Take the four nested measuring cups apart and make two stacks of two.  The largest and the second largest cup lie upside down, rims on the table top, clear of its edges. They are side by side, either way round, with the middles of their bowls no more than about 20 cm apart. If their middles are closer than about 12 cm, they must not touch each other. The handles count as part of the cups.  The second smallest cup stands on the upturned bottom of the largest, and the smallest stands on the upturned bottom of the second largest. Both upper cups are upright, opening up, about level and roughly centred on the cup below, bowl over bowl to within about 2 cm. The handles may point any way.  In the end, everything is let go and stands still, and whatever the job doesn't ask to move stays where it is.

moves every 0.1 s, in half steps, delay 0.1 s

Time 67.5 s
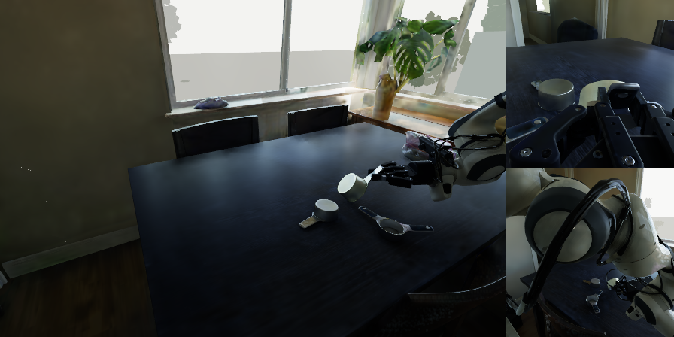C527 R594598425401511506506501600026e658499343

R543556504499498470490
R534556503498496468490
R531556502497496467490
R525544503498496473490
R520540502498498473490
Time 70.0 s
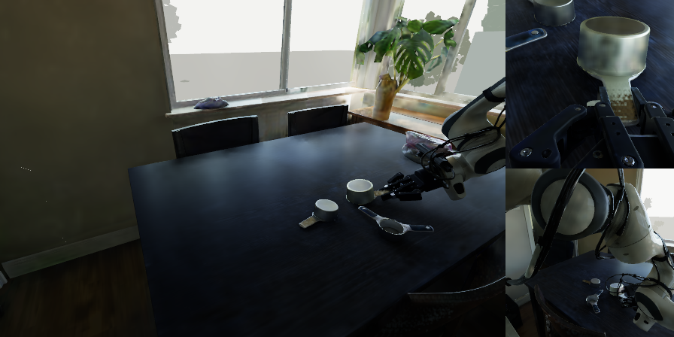C527 R604615425411545504505501600026e652494345

R500498500500500500528
R498496501500500500519
R500452489500500500509
R502410478
R506384452498502490500
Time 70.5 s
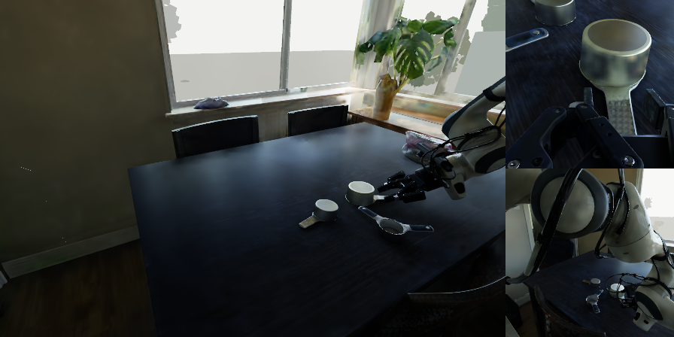C527 R604613424411546504505501600054e652488344

R511370431499504481500
R512394409496508469500
R510420392494510459500
R502450410495508467500
R498468410495508467500
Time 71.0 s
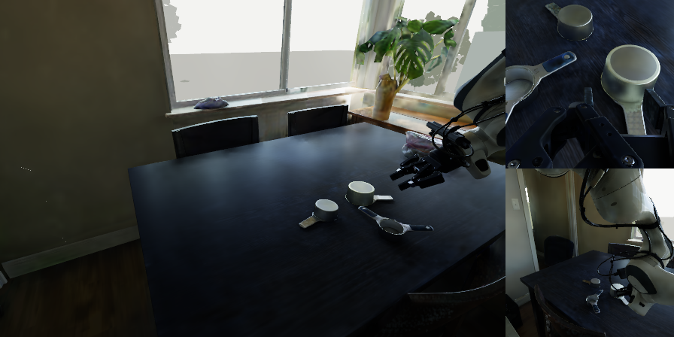C527 R606596412421562504506501600054e647464336

R501478413496510463500
R505490407496512458500
R504490403495514457500
R503500406495512457500
R502506415497512460500
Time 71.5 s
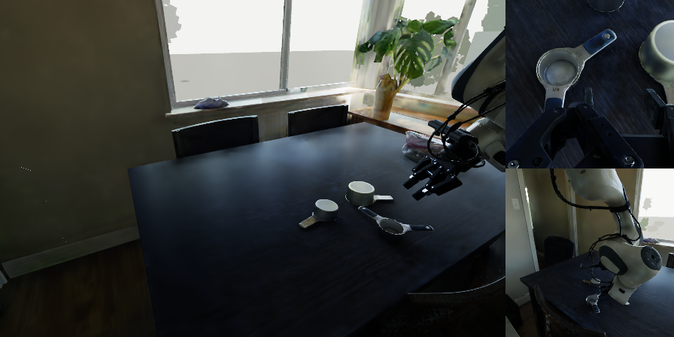C527 R608597396442581505512502599054e637449327

R502510432498510468500
R501516445499508477500
R501518461500508483500
R502518473499508487500
R499516481500506489500
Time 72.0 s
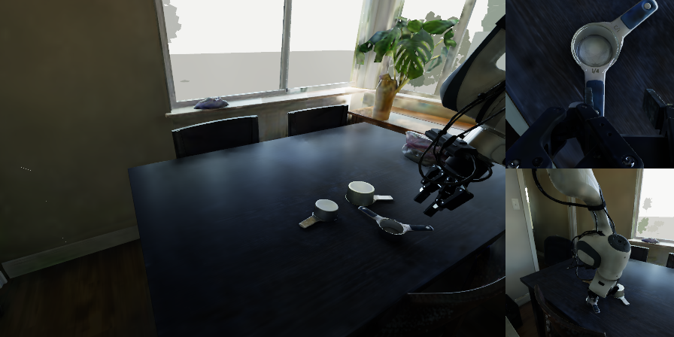C527 R609600384459591505516501599054e630443322

R495512489500506494500
R494510491500504494500
R493510492500504496500
R493512492500504496500
R493514492500504496500
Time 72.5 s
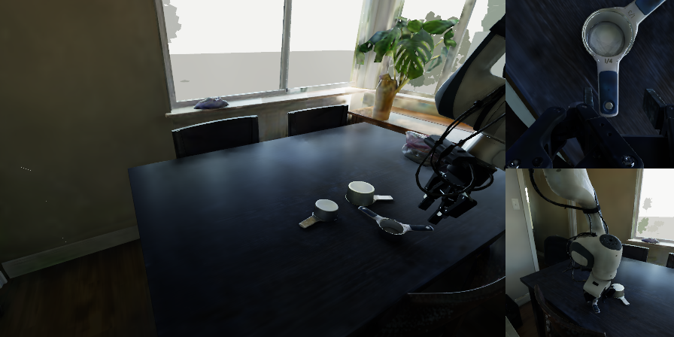C527 R610602381465594505517501599054e627443322

R490510497
R488508503
R488506507
R490504508
R490504508
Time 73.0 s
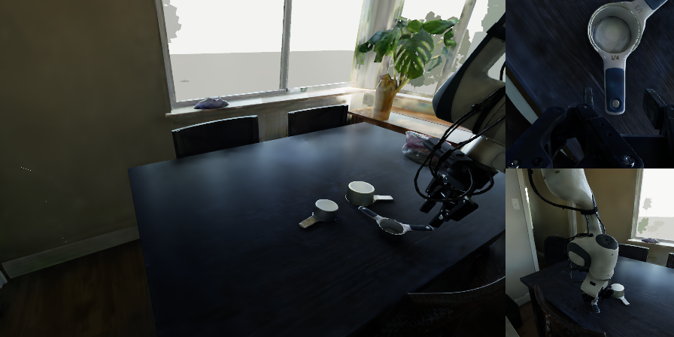C527 R610603379467594505517501599054e626443322

R490504508
R490504508
R490504508
R492504507
R494504507
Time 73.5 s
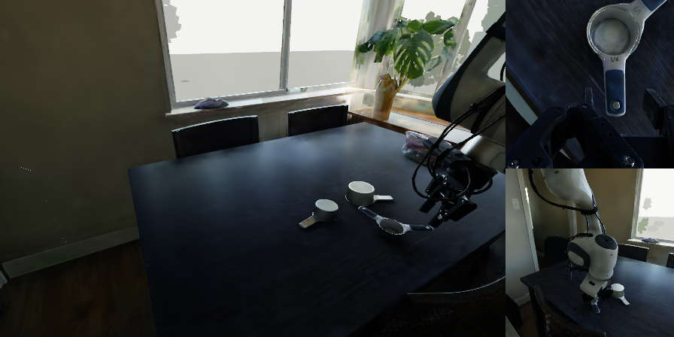C527 R610603379467594506519501598054e626443322

R496506506
R497506503
R499504503
hold
hold
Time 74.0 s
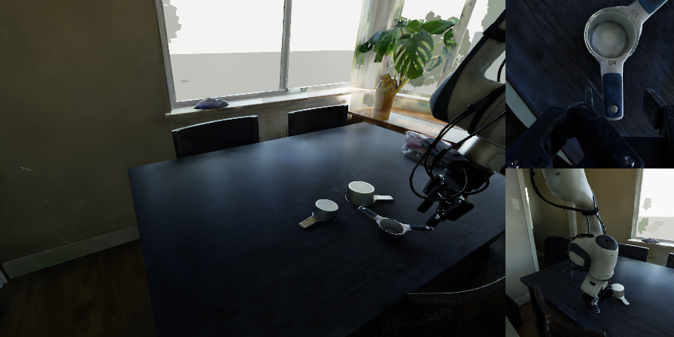C527 R609604380466594506519501598054e626444323

hold
hold
hold
R499516498500498500500
R497528499500496500500
R497538499500494500500
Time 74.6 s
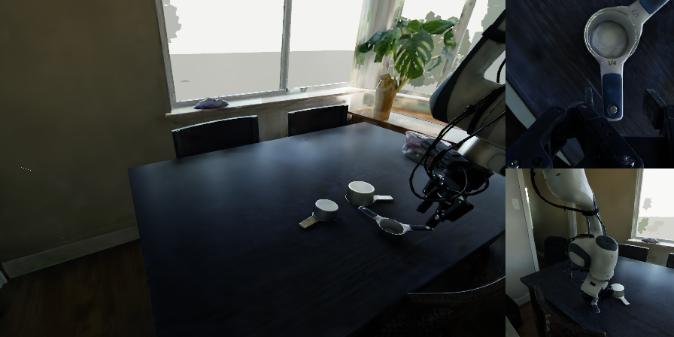C527 R609605380466594506517500598054e626445324

R498542501
R501538502500496500500
R502532504
R502528506501496497500
R502524506
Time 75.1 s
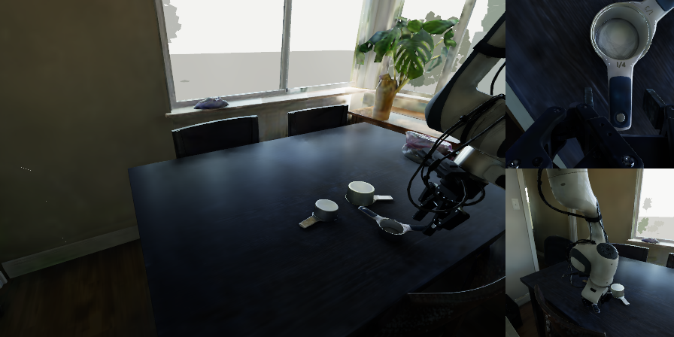C527 R608611379464593504514501599054e626449328

R502524506
R503522503501498497500
R503516503
R506510504
R506506504
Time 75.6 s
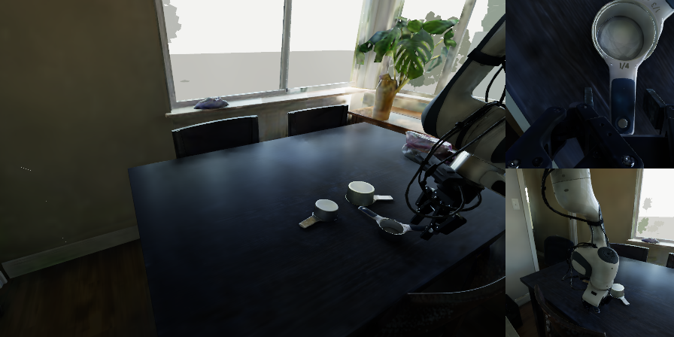C527 R607614380464593503513502599054e627451330

R506504504
R505504502
R504502500
R504502500
hold
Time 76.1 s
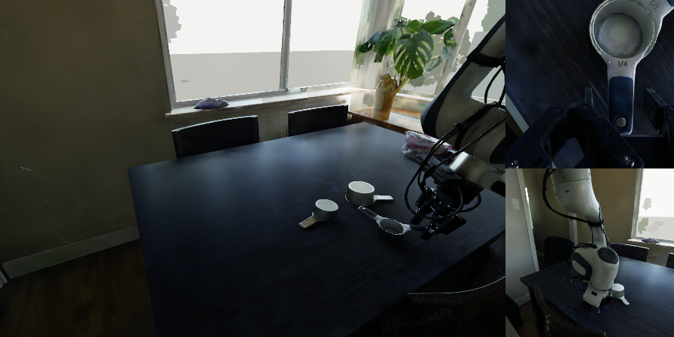C527 R608614380465594504513501599054e627452330

hold
hold
hold
R500500500500500500460
R500500500500500500460
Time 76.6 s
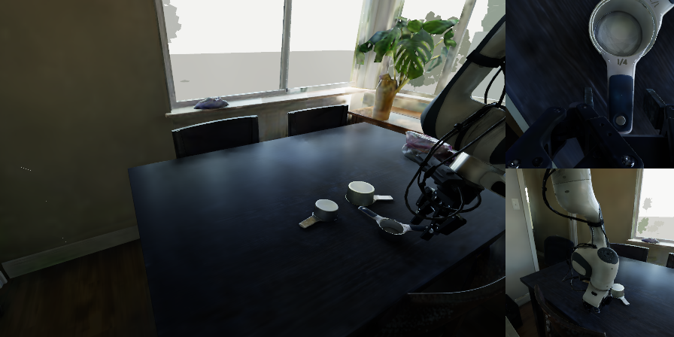C527 R608614380465594504513501599050e627452330

R500500500500500500460
R500502500500500500460
R500502500500500500471
R500502500500500500476
R501472491500500500476
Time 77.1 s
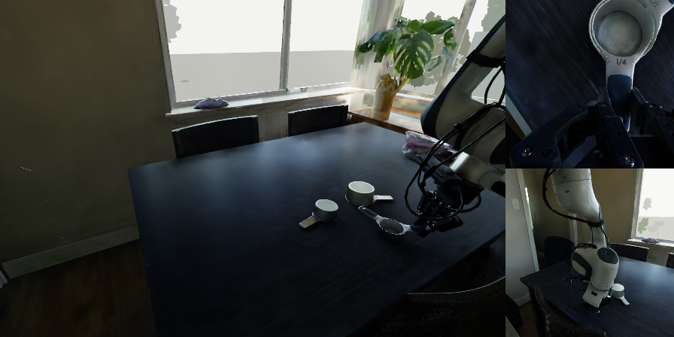C527 R608614380465594504513501599025e627450329

R502442484500500500476
R497410482500492500490
R491382478500486500490
R472394490496472502490
R455416501494460502490
R446448511492454501490
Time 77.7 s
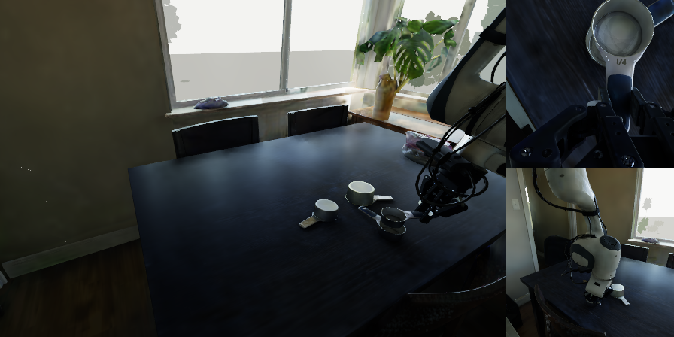C527 R606601383465594502499497600025e626445324

R444474521492450501490
R444490532491450499490
R446498542493448499490
R447504545493448499490
R448508547493448499490
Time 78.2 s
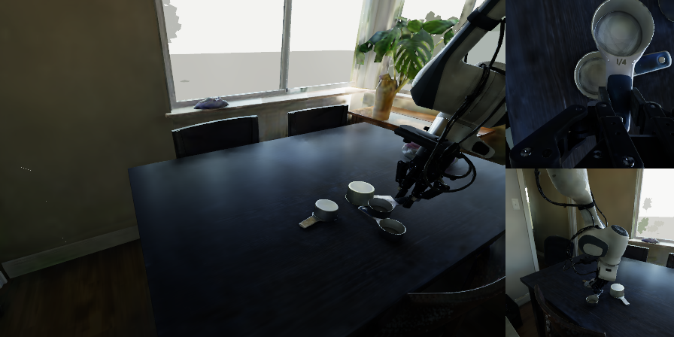C527 R594597390465593490466497594025e622445324

R451510548493446499490
R453510549492444497490
R454508551492442497490
R455508553494442496490
R458508550494444496490
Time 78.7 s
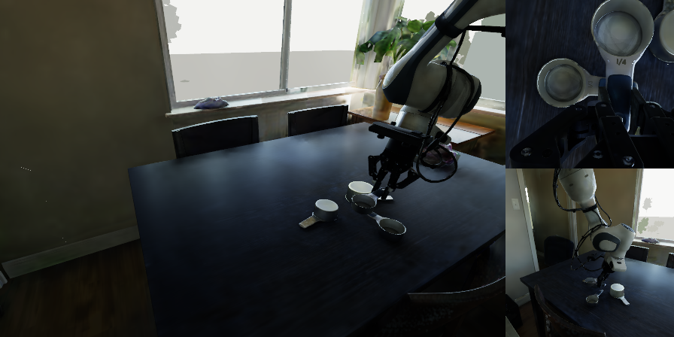C527 R584597400469593478436497577024e618453330

R465508542494450496490
R473508535493456494490
R488506522493470494490
R492504518495474493490
R495502513495478493490
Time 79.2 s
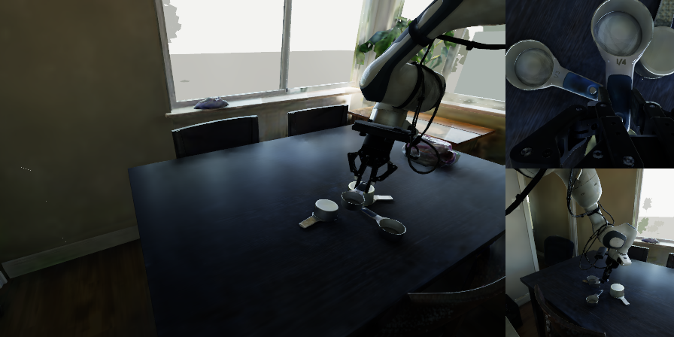C527 R577599407474592472420496560024e615462335

R494500511494478491490
R493498509494480491490
R492498507494480491490
R494498507494480491490
R496498506494480491490
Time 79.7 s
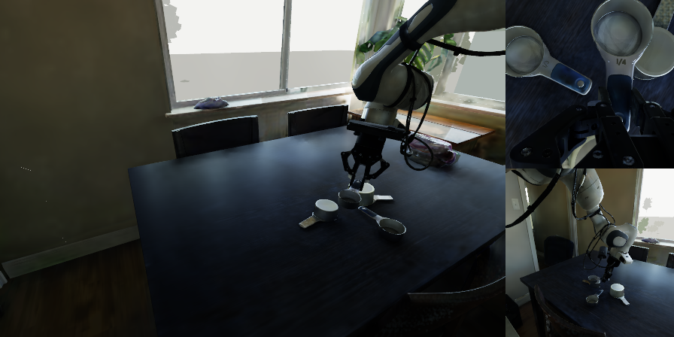C527 R574599410477592469414496552024e613466337

R500498504494484491490
R504498500494490491490
R507498495494492491490
R508496493496494491490
R510496492496494491490
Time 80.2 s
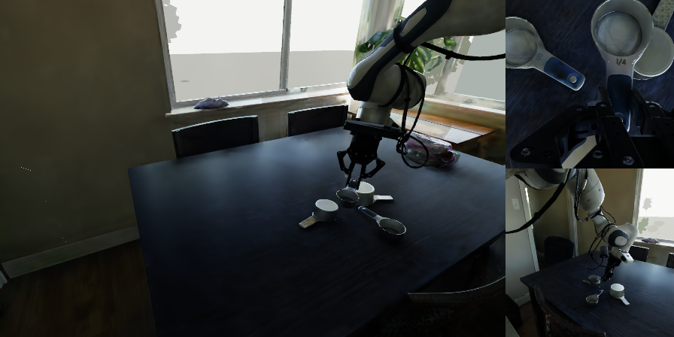C527 R573599411478592468412496548024e612468338

R509494490496494491490
R508494493497496493490
R507496495498498494490
R506498498
hold
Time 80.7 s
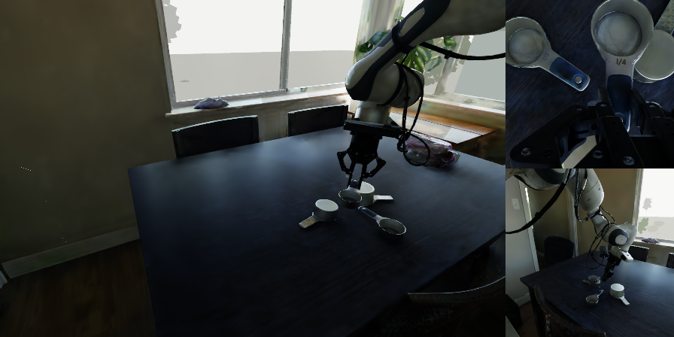C527 R574599410482592466410499544024e612468338

hold
hold
hold
hold
hold
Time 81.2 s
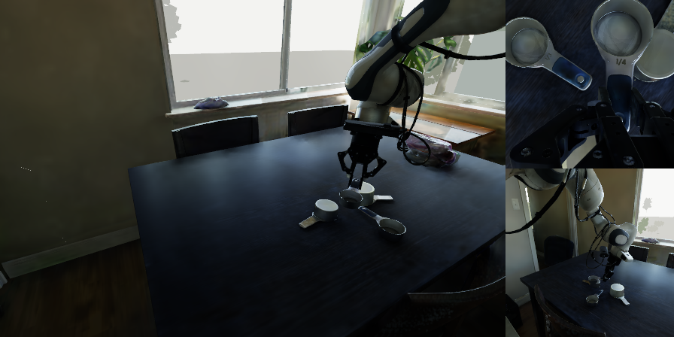C527 R574599410482592466411500545024e611469338

R476504516
R456508531500498500490
R445514540
R450518537500496500490
R462528533
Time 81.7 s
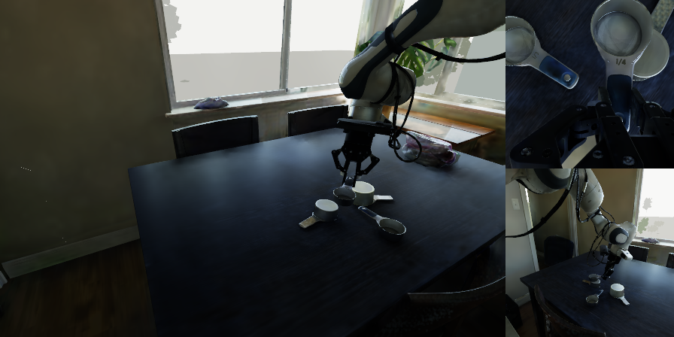C527 R568599414483592466410500544024e609473339

R473534528
R478534526
R483530522
R484524519501498502490
R483520518
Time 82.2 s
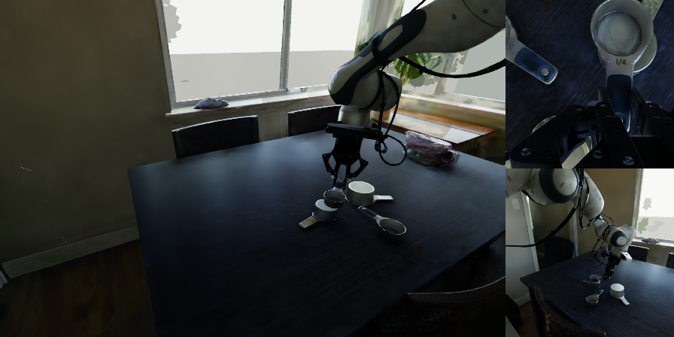C527 R565604417484592466410500544024e607481341

R483518516
R482518514
R484518513
R487514510
R490508508
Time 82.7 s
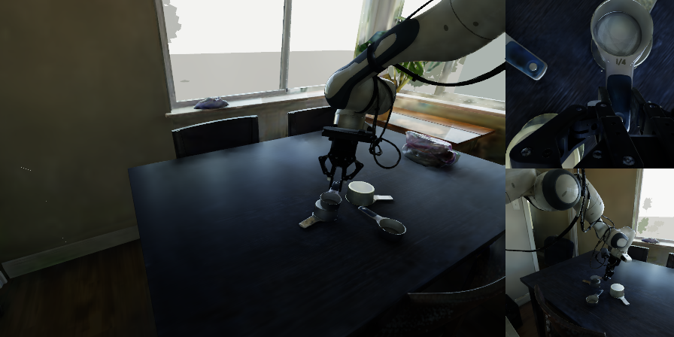C527 R563606419484593466410500543024e606485342

R494504507
R493504505
R495504504
R494504502
R494504502
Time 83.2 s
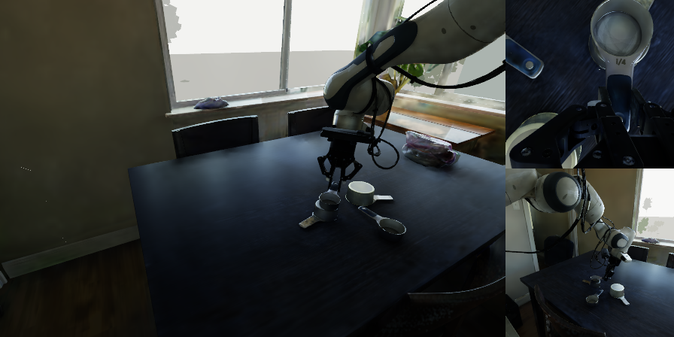C527 R562606419484593466410500543024e606486342

R496504502
R498502501
hold
hold
hold
R501500502498500501529
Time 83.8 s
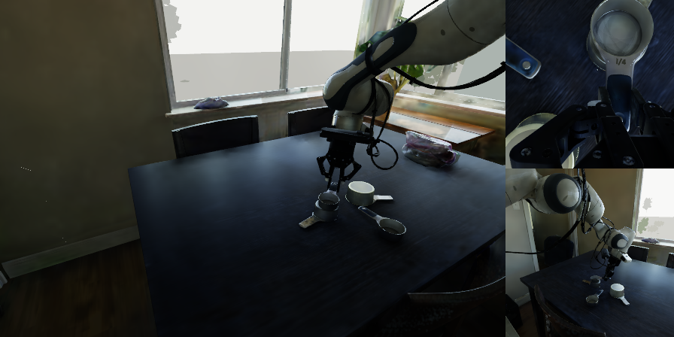C527 R562607419484592466410500543024e606487342

R501500502500500500529
R501498502500498500529
R500498500500498500519
R507458486500494500510
R515418472500490500500
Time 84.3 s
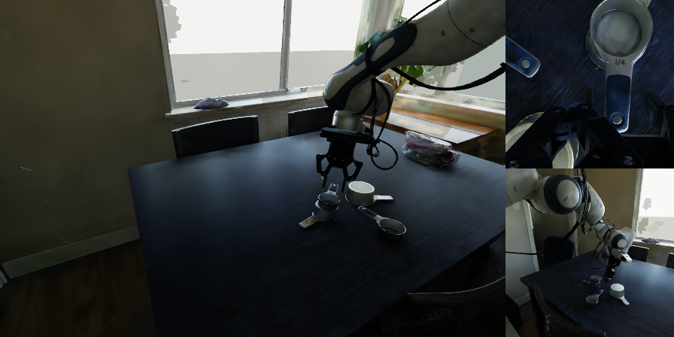C527 R562607420484592466410500543053e606485342

R525410462504476500500
R533414448507462501500
R539434437507452501500
R541456431507448501500
R542470433510446503500
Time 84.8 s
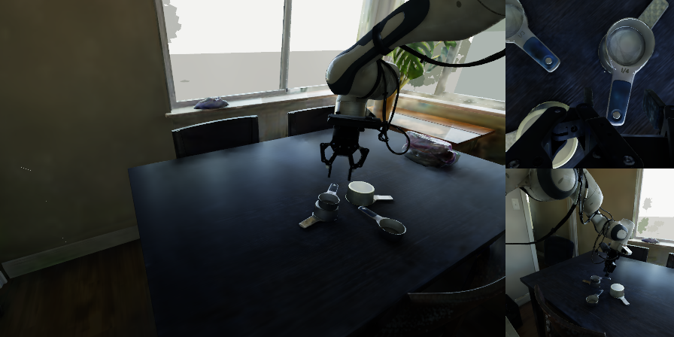C527 R565594416490594466403499524053e607475339

R540478438512446504500
R540480440514446503500
R539480443514444503500
R539486443514444503500
R539490441512444504500
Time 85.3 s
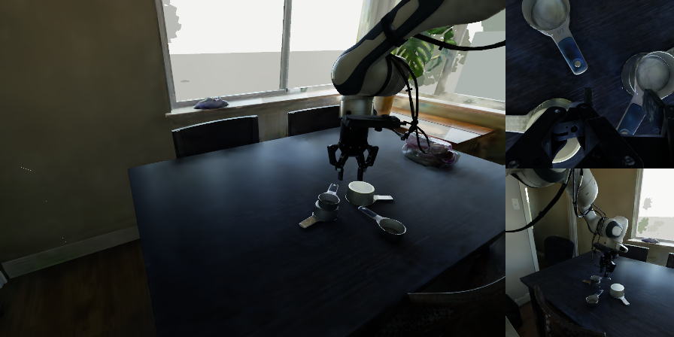C527 R571593410500596470400498492053e608465335

R540502440512446504500
R541510442512446504500
R540522445512448504500
R537528448512452504500
R532526452510458504500
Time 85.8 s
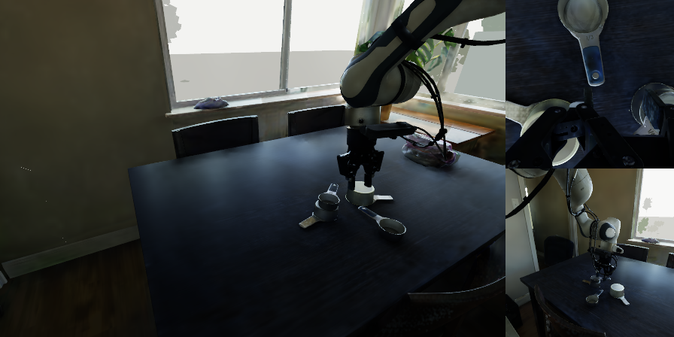C527 R576597403507597477407498462053e608459332

R528522458510464503500
R524514464508470503500
R520508470508476503500
R519502473507480501500
R518500475507480501500
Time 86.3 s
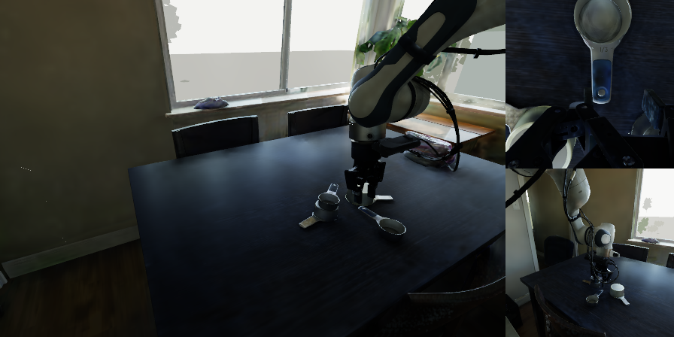C527 R579603399510598482414499448053e608459331

R518500475505482502500
R519502477505482502500
R518498480505484502500
R517494482505488502500
R515492485505490502500
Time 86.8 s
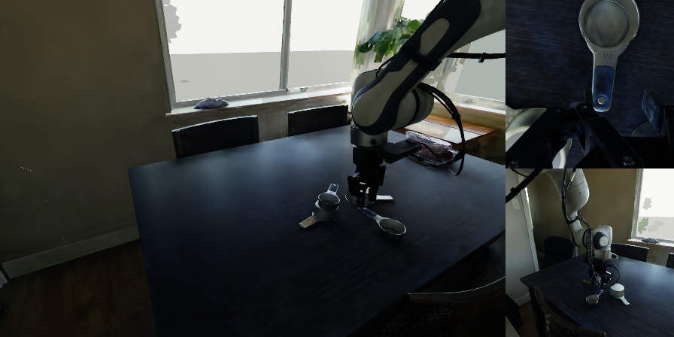C527 R580606398511598483418499442053e608458331

R514488486505492502500
R514488486503494503500
R514488486503494501500
R515488485
R513494484
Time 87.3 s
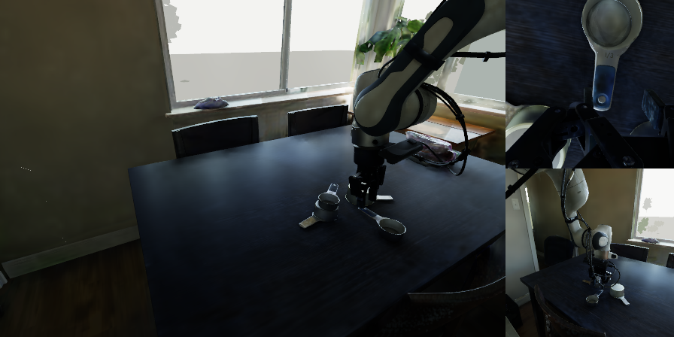C527 R580605398510598486420500440053e608457330

R507498486
R503502490
R498504494
R497504499
R496504502
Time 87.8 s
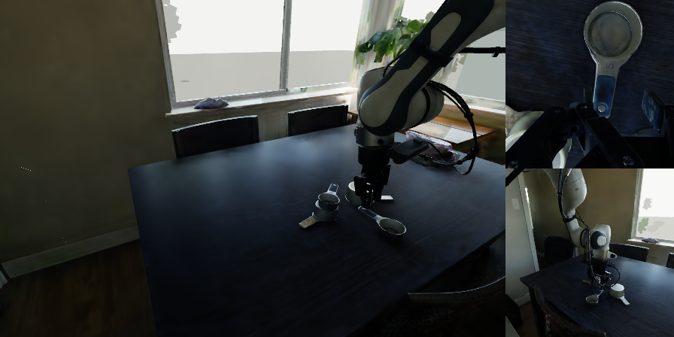C527 R582604396511598486421500439053e608455329

R497502503
R497502503
R497502503
R497502503
R497502503
R498502505
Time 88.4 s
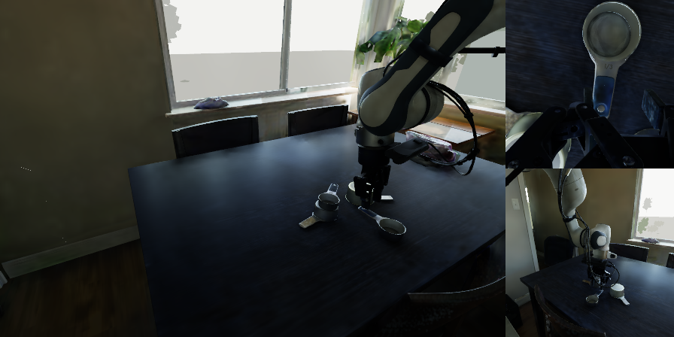C527 R582604396511598485420500440053e608456329

R498502505
R501520508500504500500
R504534509500508500500
R506544510500510500500
R506548510500512500500
R504544509502510499500
R502536510502510499500
R501530508502510499500
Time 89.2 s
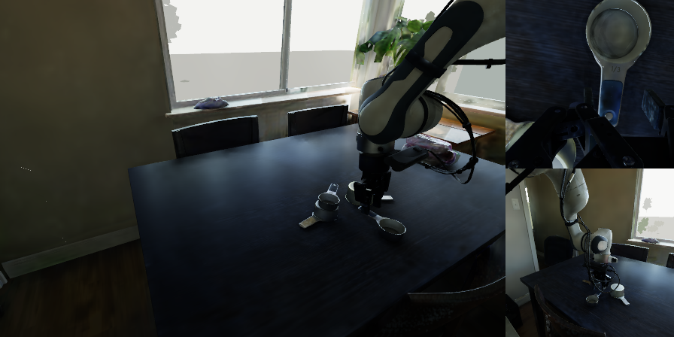C527 R583610396510598485418499443053e608459331

R499526509502512499500
R499526509502512499500
R501526508502512499500
R500520506500510500500
R499516507499508498500
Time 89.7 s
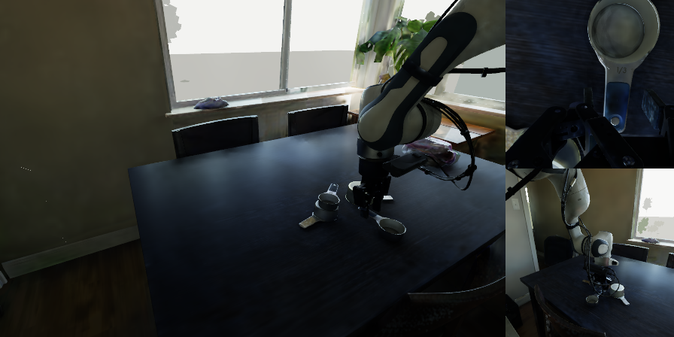C527 R584614397509599485416499445053e607462333

R498510505499508498500
R498508505499508498500
R499508503499508498500
R499508503499506498500
R500506500
